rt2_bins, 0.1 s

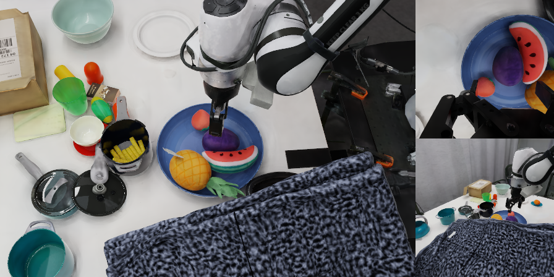R 541 37 116, 0 0 -100, 24 97 0, 88. Camera 606 569 943, -3 -50 -86, -100 8 -1

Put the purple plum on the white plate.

0 127 131 119 128 129 122 0
